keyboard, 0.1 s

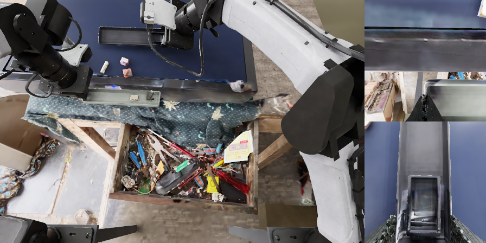R -46 395 445, -55 75 38, 5 -42 90, 47. L -256 446 294, 2 99 16, 100 -1 -6, 1. Camera 552, 0 90 43, 100 0 0

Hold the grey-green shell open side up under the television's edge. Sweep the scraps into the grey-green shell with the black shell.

R> a1 f5 s2 k1 x44 L> a1 w2 x1
